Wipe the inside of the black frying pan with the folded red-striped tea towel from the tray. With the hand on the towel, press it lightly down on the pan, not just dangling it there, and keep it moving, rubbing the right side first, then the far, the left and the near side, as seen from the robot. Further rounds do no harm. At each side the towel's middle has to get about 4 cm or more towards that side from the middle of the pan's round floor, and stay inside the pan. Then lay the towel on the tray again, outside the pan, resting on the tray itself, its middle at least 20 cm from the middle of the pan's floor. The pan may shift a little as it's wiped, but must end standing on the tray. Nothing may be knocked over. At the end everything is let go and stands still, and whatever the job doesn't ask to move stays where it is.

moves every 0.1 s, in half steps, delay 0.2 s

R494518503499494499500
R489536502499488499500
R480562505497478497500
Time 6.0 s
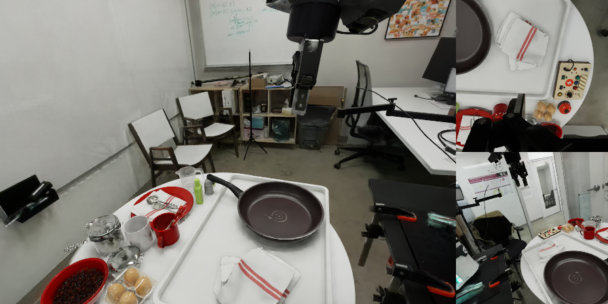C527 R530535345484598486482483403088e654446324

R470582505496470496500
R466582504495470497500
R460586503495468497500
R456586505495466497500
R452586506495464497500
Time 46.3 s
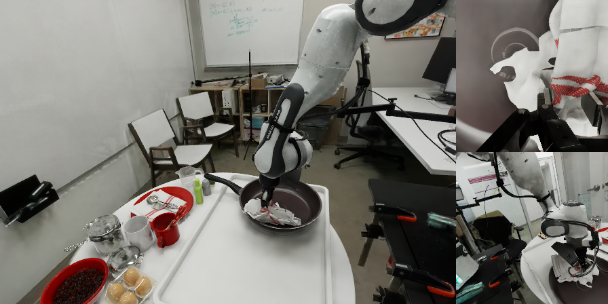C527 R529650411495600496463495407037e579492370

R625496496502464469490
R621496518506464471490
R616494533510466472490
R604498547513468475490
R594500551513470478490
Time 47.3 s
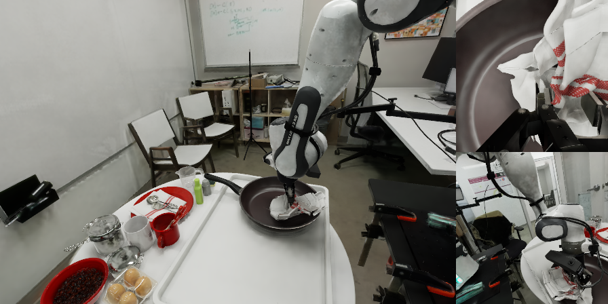C527 R553648419517598505488507401037e577488365

R521510538512486495490
R518510535510486496490
R515510538510486496490
R513510539510488496490
R510510542511488498490
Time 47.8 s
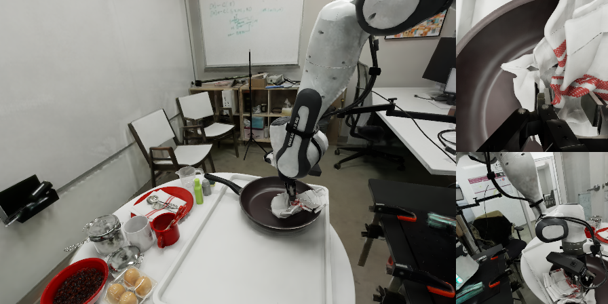C527 R555648422517598509491510401037e576489364

R509510537510488496490
R508512530509488498490
R509512525507488496490
R509512525506490497490
R509510525506490497490
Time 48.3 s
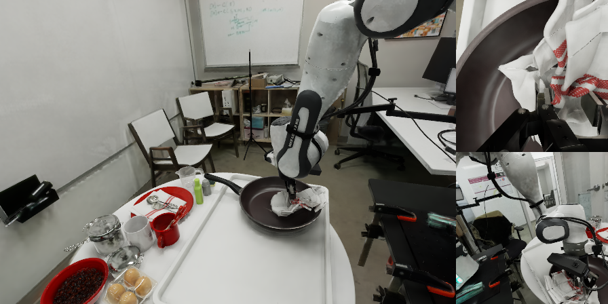C527 R555648425517598511492513401037e576490364

R509510525506490497490
R509510522506490497490
R509512522506490497490
R509512522506490497490
R509512522506490497490
R509510522506490497490
R509510522506490497490
R509510522506490497490
R509510522506490497490
R506510527507484496490
R505510533509478498490
R502510538511472498490
R502510541513468496490
R499510541513468496490
R501510540512466495490
R498510540512466495490
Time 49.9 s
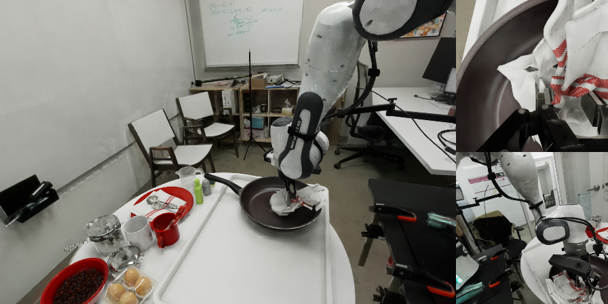C527 R554648427516597515501515401037e575490364

R496510544511464498490
R496510544511464498490
R495510542510464496490
R495510539510464496490
R493510541509466498490
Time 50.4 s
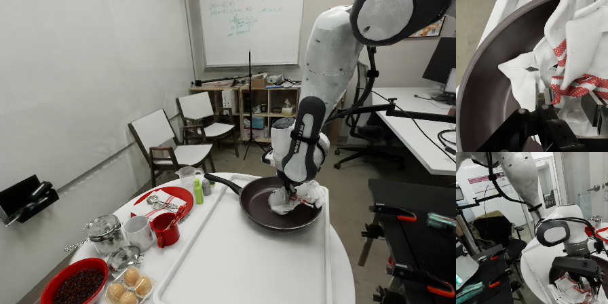C527 R553648431514597522516519403037e574492364

R492510539510466499490
R491510538508466500490
R492510536508464500490
R492510536507464502490
R491510535507466502490
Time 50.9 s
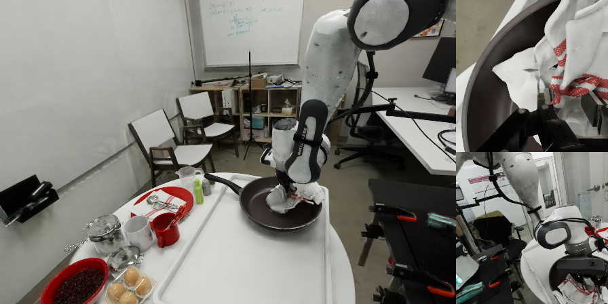C527 R550648434510596527530523407037e574493364

R492510534504466502490
R494510529504472502490
R494512524503476500490
R497512521503480500490
R498512518503484500490
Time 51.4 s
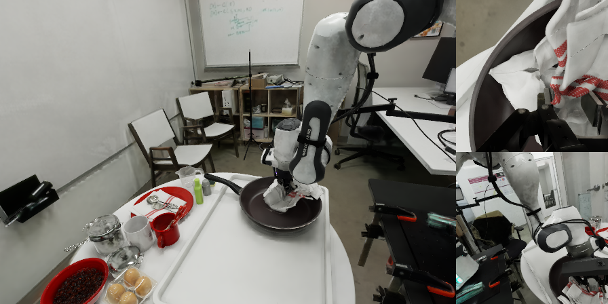C527 R549647437504595530543525413037e575494367

R499512517503486500490
R499512517503488500490
R499512517503490500490
R499512517503490500490
R499512517503490500490
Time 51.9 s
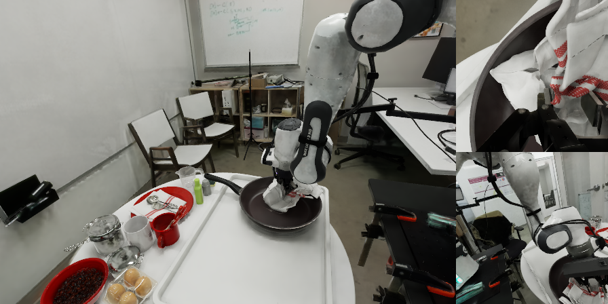C527 R548647438503595530546525415037e575494367

R499512517503490500490
R499512517503490500490
R499512517503490500490
R499512517503490500490
R499512517503490500490
R501512516503490500490
R491512511503496503490
R484510506504502507490
R472510501505510512490
R461510492506518516490
R454512488506522519490
R450512483506524519490
R451512485503526519490
R455508489503526519490
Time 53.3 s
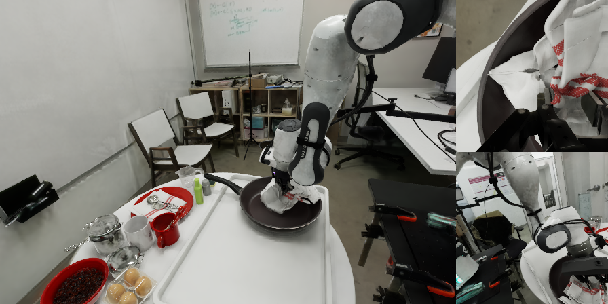C527 R546647438501595532537529412037e574495366

R459506493503526519490
R461506495502526520490
R461508495500528518490
R459508496498528518490
R458508498498528518490
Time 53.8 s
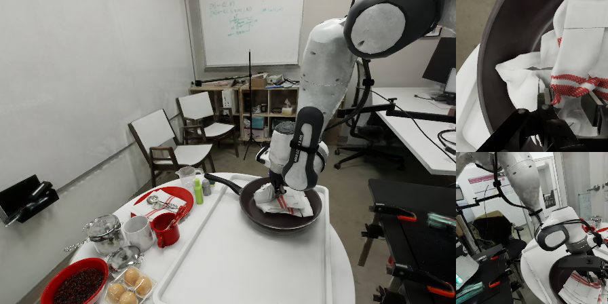C527 R539647435496594533516533407037e572496364

R458508495495526518490
R459510496495526518490
R461510495493528517490
R461510495491528516490
R458510492489528515490
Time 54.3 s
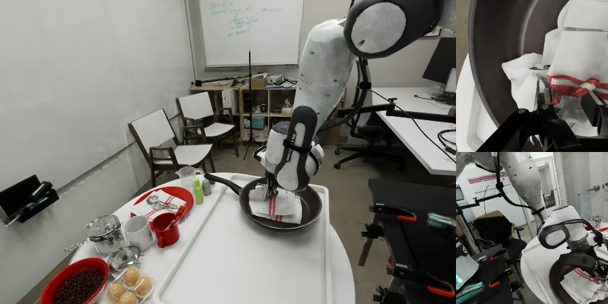C527 R533647434493595532496532405037e572497365

R457512491486526515490
R457512488486526515490
R451512482482526516490
R450512475479524513490
R453512462475520511490
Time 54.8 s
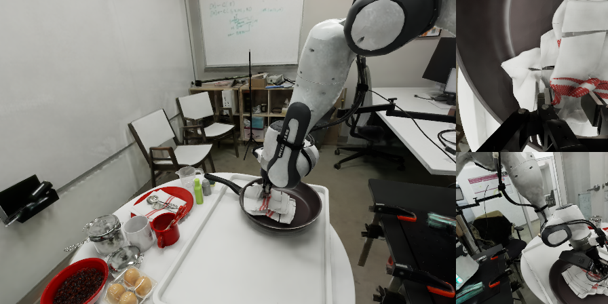C527 R529647434489595529478526406037e574497367

R456512451471518510490
R472512426469512504490
R488510409466508498490
R506512393465502494490
R519516381467498490490
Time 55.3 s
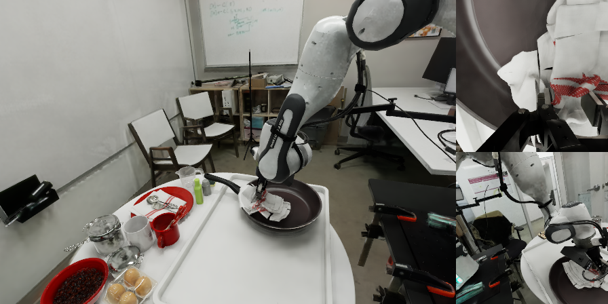C527 R523648430486597518463511408037e577497372

R535520377468494485490
R552522378468492483490
R575522392474486477490
R593520406477482475490
R609514430486476472490
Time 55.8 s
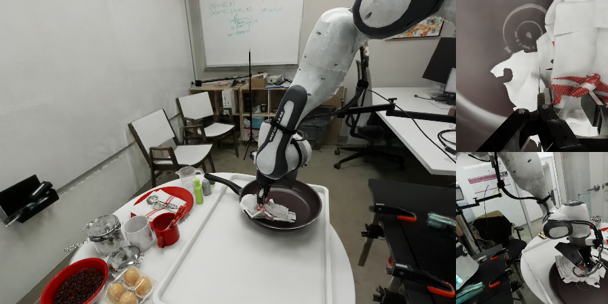C527 R525649416491600501462498407037e580493373

R618508448490470471490
R625502474496466469490
R626496494502464469490
R624496518506464471490
R619496533510464472490
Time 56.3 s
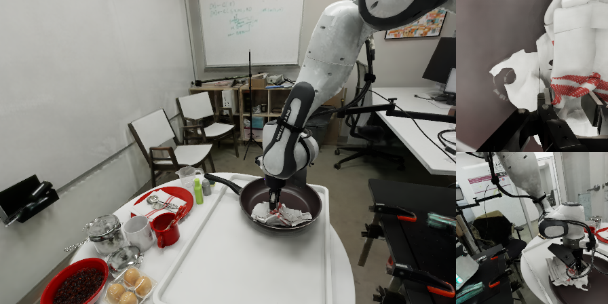C527 R537650409502600495471496405037e581490371

R606498547513466475490
R594500551513468478490
R577502547512472481490
R556504544512478487490
R540506542510482491490
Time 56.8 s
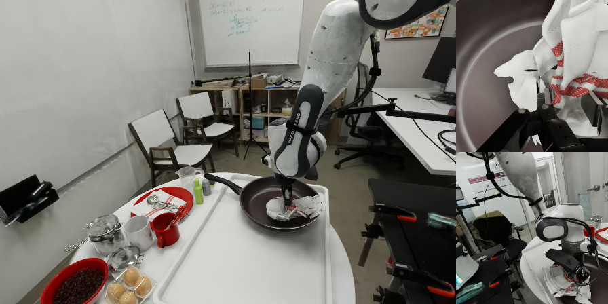C527 R550649417514599503485505401037e579488368

R528508540510484493490
R521510538510486496490
R515510538510486496490
R514510533510488496490
R511512536511488498490
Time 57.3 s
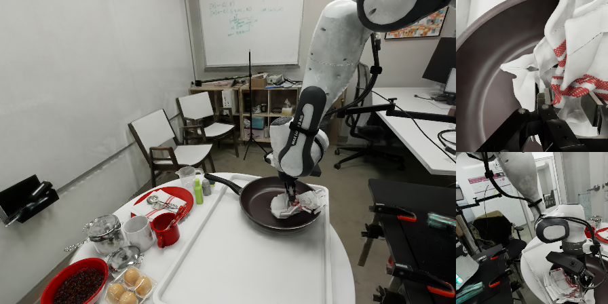C527 R554648421517598507490509401037e578488367

R509512540511488498490
R506512543513488499490
R505512539510488499490
R505512533509490498490
R506512527506490497490
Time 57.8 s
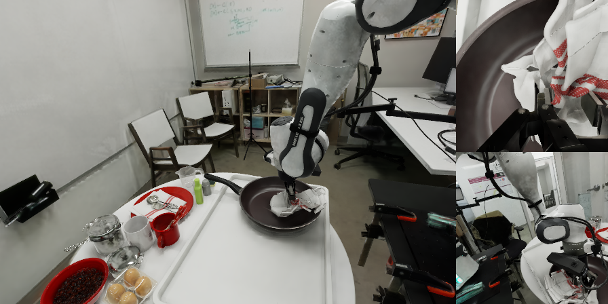C527 R554648424517598510491512401037e578489366

R506512524506490497490
R506512522506490497490
R506510522506490497490
R506510522506490497490
R506510522506490497490
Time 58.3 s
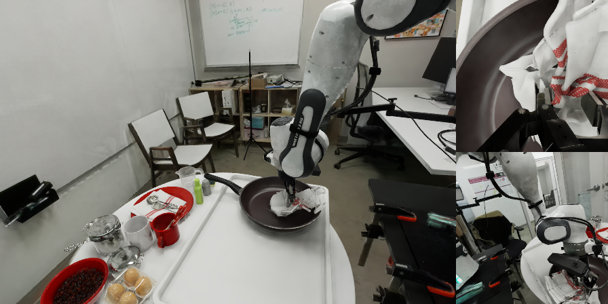C527 R554648425517598511491513401037e577489367

R506510522506490497490
R506510522506490497490
R506510522506490497490
R506510522506490497490
R506510522506490497490
R506510522506490497490
R505502520507496502490
R502494520507502505490
R500480518508514512490
R496464514508524517490
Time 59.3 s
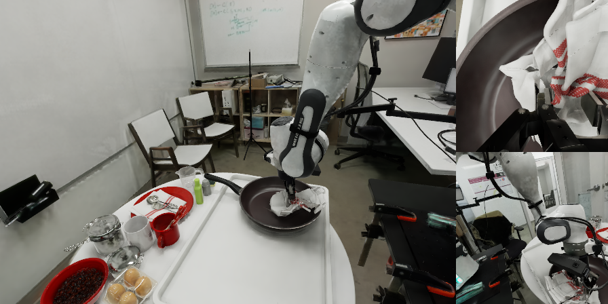C527 R554648425516598512491513401037e578489367

R494444505507532523490
R490426495504536526490
R485386481502528520490
R480352469501516513490
R476326455500506508490
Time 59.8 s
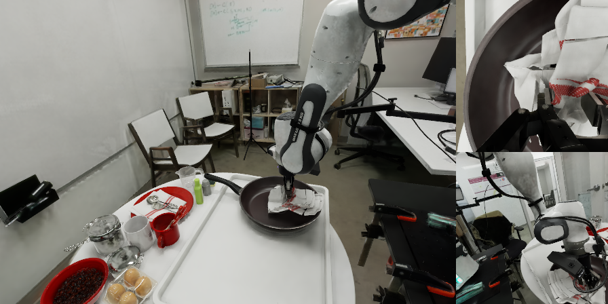C527 R552644428509599513474515405037e580486367

R486356454
R490354444
R484370423497498500490
R474374405496494498490
R466400393494490500490
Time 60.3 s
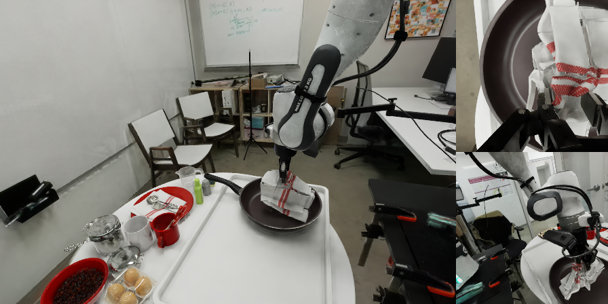C527 R546624425504599513469514406037e587472359

R466424390492488500490
R473446398490488501490
R488462427493490501490
R485472430493490501490
R479476425493490501490
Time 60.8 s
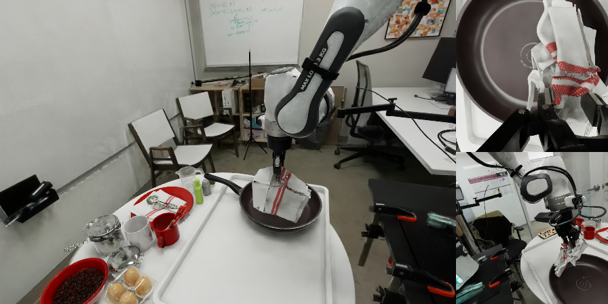C527 R537610407503600509473509404037e593461348

R471480413492490500490
R474478426493492501490
R473478422493492501490
R470478422491492502490
R465478413491490502490
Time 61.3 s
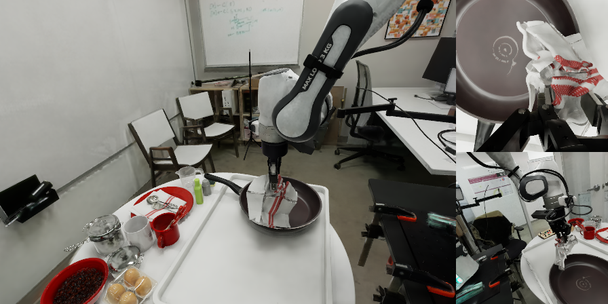C527 R531609395503600505478506403037e594460345

R473478428493492501490
R470478428493492501490
R467478425491492502490
R461478417490492501490
R468476435493492501490
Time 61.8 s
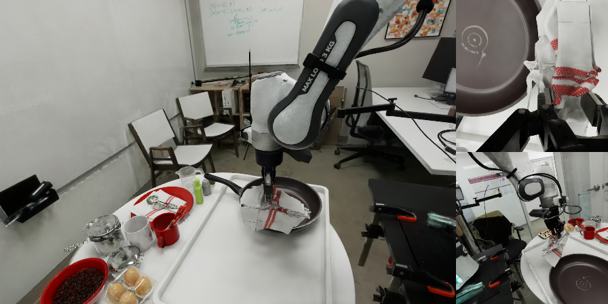C527 R524610381502600501484501401037e593460342

R464480433493490501490
R463486431491490502490
R458490423490488501490
R464492439491490502490
R466516447493490501490
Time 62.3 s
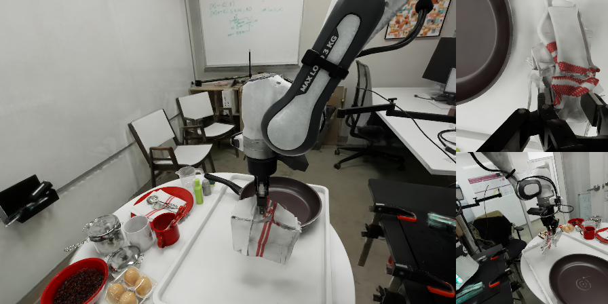C527 R518609367500600496489496401037e591461340

R469540453494492500490
R470556457497492500490
R467574478499492501490
R463584501500494503490
R467576517501494504490
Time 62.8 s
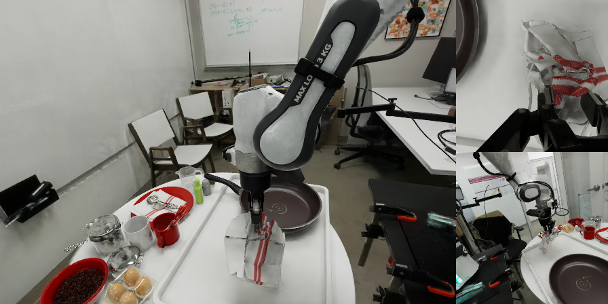C527 R513614356501600491492491401037e587464339

R460576533501494504490
R452574543501494504490
R452558540501494504490
R447558545501494504490
R444560548500494506490
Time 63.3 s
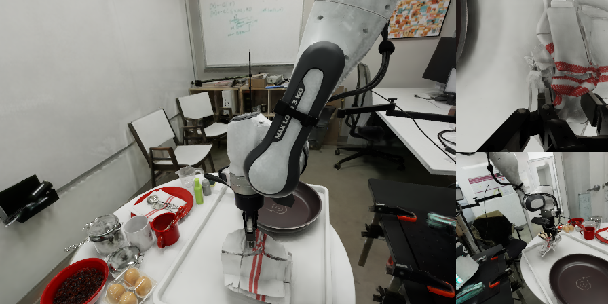C527 R510629358502600491491492401037e577474342

R447552542500494506490
R451552541500494506490
R455548537501494504490
R459548529500492503490
R468538518500492503490
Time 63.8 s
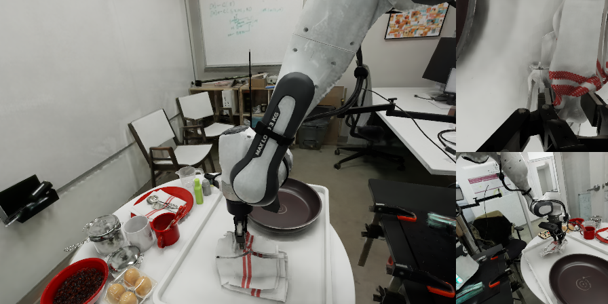C527 R503639365501600491491492401036e571484346

R472532517500492503490
R476524519500492503490
R476518519500492503490
R482518519500492503490
R485516516500492500490
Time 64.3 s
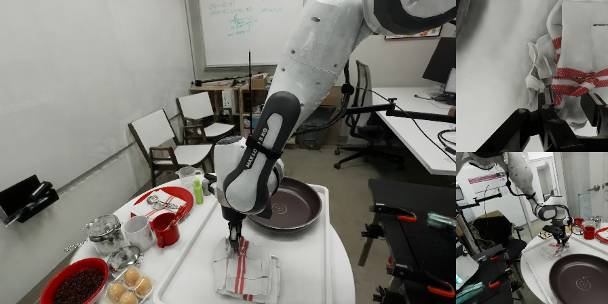C527 R499646367501600492491492401036e567492348

R486522515500492500490
R486526515500492500490
R485532516501492501490
R488532516501492501490
R488532513501492501490
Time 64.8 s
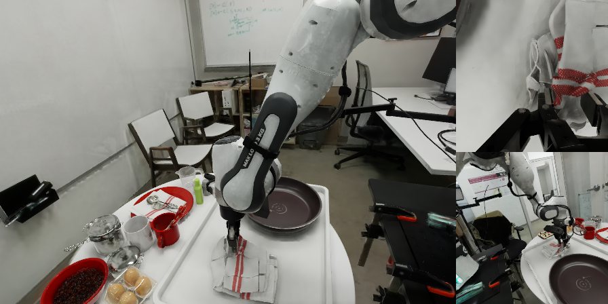C527 R498646368501600491491491401036e567493348

R489530512501492501490
R491530511501492501490
R491530511501492501490
R492530509501492501490
R492530509501492501490
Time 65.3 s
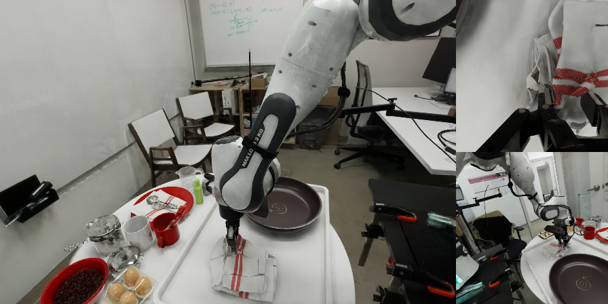C527 R497646369500600491491491401036e567494349

R492530509501492501490
R492530509501492501490
R492530509501492501490
R492530509501492501490
R492530509501492501490
R492530509501492501490
R492530509501492501490
R492530509501492501514
R492528509501492501513
R492528509501492501524
R492526509501492501518
R490494509501494501514
R495464507501496501505
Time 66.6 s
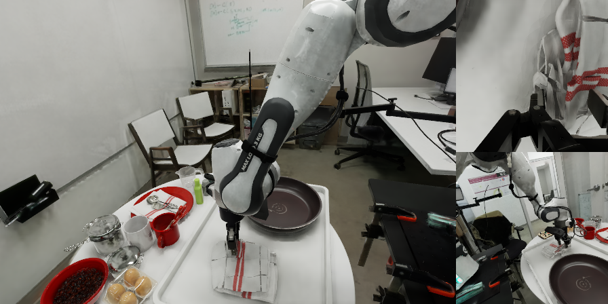C527 R497649369501600491492491401055e566495349

R500428503500498500512
R503396500500498500508
R513362496500498500515
R527338492500498497510
R537364491499498496511
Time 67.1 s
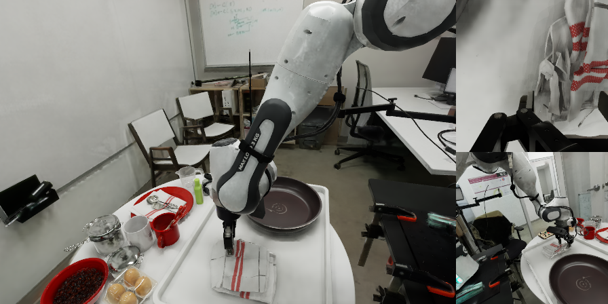C527 R494647371499600492493491401071e566495349

R550370487500498494506
R557380486502498493500
R560390486502498493500
R559394488503500495500
R554408489503500495500
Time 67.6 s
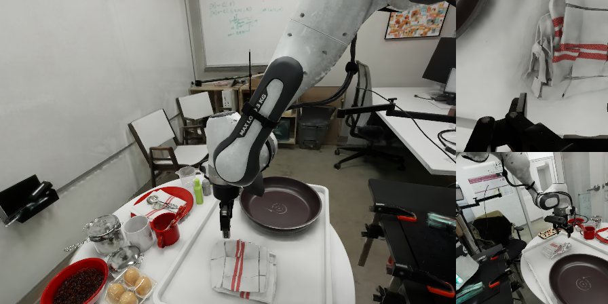C527 R494629370498600490494490401084e573482347

R550422490503500495500
R547440490503500495500
R541454492503500495500
R539464492503500495500
R536466492503500495500
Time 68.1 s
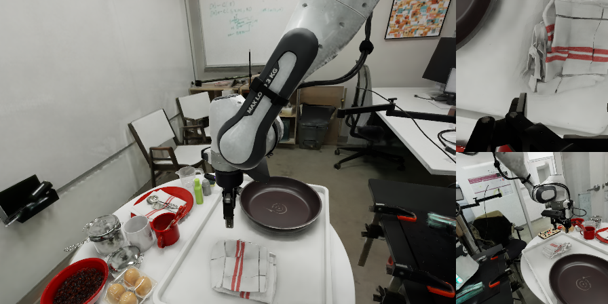C527 R496619370497599490494490401084e578475346

R534466493503500495500
R532466493503500495500
R527466494
R517470495
R510476496
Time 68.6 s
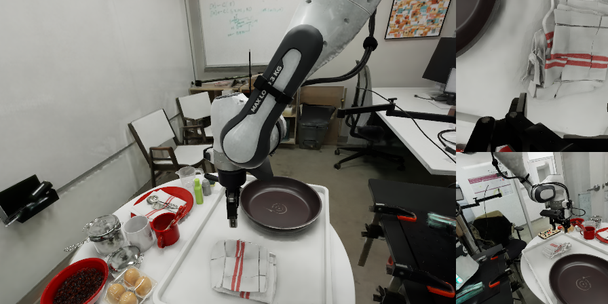C527 R499618369499600491495491401084e579473345

R504486499
hold
R497504503
R494508503
R494508503
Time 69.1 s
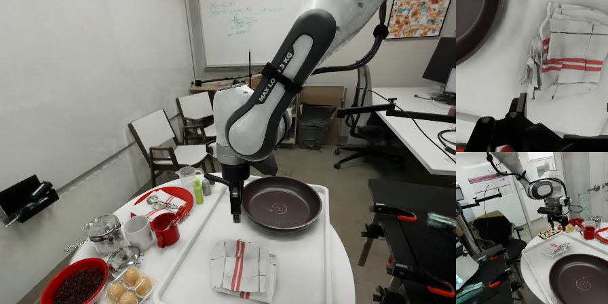C527 R502614368500600492494492401084e582470343

R493508501
R493508501
R493508501
R493508501
R491506502
R490504504
R491502502
R493500501
